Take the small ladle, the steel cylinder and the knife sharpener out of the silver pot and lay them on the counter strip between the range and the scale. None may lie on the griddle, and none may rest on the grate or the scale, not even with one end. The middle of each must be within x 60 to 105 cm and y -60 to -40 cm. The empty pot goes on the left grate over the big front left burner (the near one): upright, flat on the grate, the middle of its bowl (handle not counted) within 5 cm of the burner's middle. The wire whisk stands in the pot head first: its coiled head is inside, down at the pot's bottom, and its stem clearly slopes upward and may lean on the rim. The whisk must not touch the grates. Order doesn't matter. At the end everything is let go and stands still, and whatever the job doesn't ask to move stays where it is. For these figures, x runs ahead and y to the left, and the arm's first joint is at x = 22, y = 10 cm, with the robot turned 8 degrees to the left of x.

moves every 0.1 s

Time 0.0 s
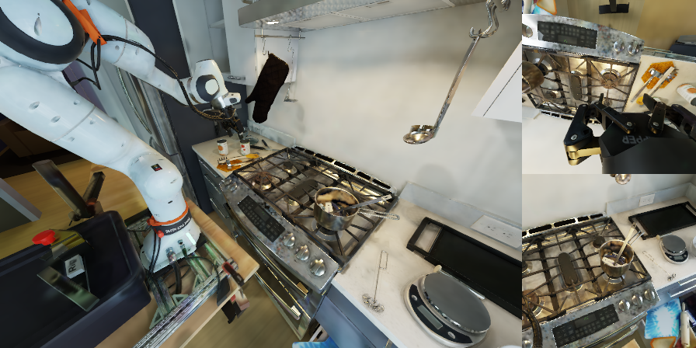C536 R464589450523597511428510569088e395491342

R508502494500502500460
R515503488501504499460
R533506475502510498460
R548508464502514497465
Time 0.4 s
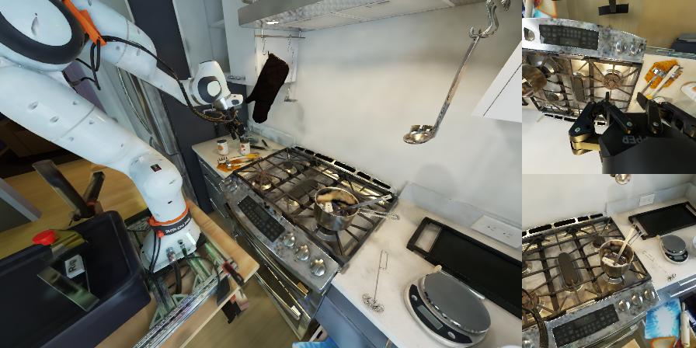C536 R469591446523597510432509573061e395491342

R562510453503518495474
R569511447503520494484
R571512445504520494493
R571512444504521494500
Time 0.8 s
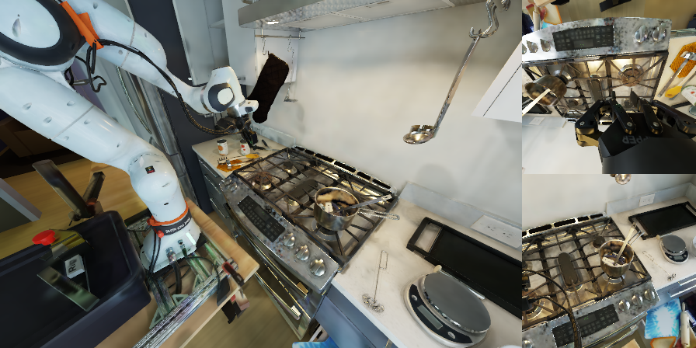C536 R489594431529596507448509585039e395491345

R571513445504521494500
R571515447503521494500
R572516448503521495500
R572517449503521495500
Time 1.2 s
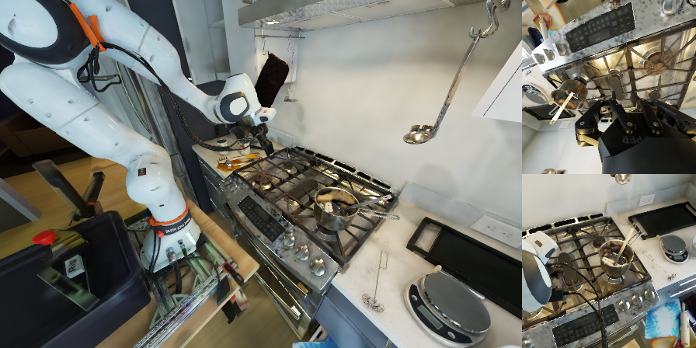C536 R510598413535594503469509595039e399490350

R574517449503521495500
R576516451503521496500
R578515452503521496500
R580515452503521496500
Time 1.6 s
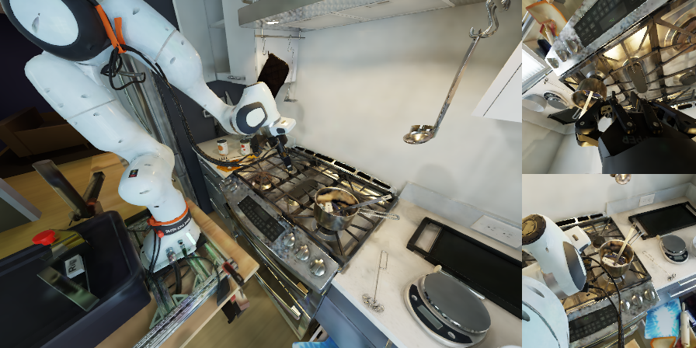C536 R530603396539592498491507599039e411489355

R581516452503521496500
R582517451504521496500
R580517453504520496500
R578516455504519495500
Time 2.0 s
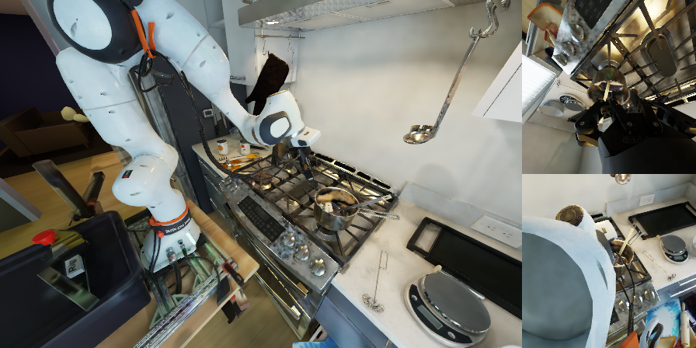C536 R551607380542591492512503599039e428490357

R569514462503517496500
R560512469502514496500
R547508479501510497500
R536505486501507497500
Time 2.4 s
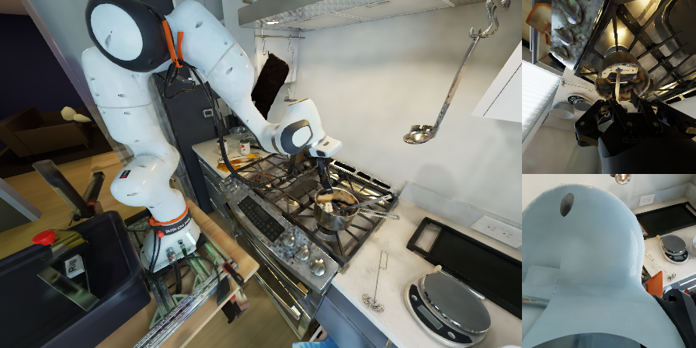C536 R565611370542590488526501596039e441494356

R524502492501504498500
R516499495500503498500
R511498497
R509497498
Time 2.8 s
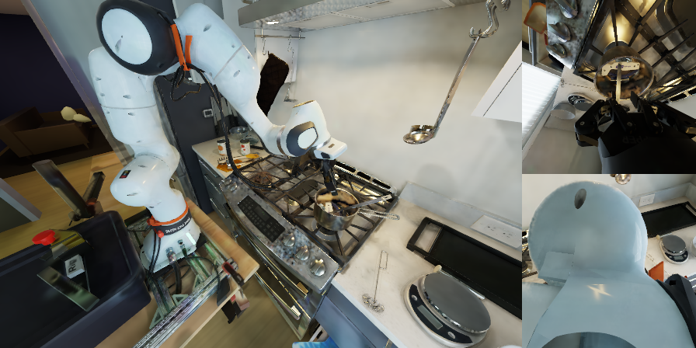C536 R568612369542590487529500596039e444495356

R508497498
R508498498
R506499498
R504500498
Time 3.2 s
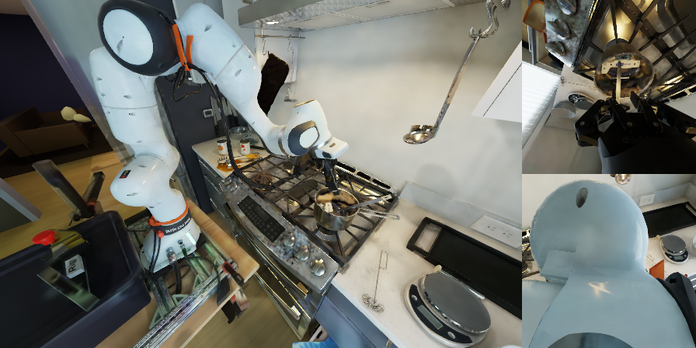C536 R570611369543589487530500596039e445495356

R502500499
hold
hold
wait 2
R503507500499499496500
